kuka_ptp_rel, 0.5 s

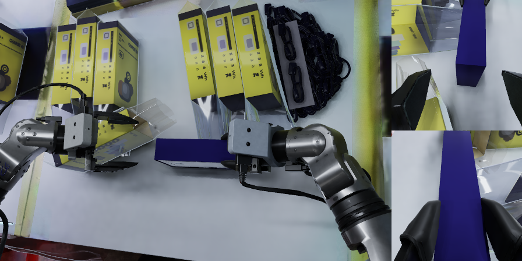R joints -39 -62 42 1 40 -1 60, 244 -67 97, -2 89 -45, 100 1 -2, 38. L joints -36 75 -37 -9 -47 9 -54, 246 95 128, 9 -84 -54, -99 -10 0, 69. Camera 150 -196 717, 19 28 -94, 8 -96 -27

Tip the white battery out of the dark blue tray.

R: GRIP(31.5)
L: PTP_REL {A1 -0.77, A2 -4.65, A3 0.53, A4 1.97, A5 4.44, A6 0.85, A7 -2.42}
L: GRIP(69.7)
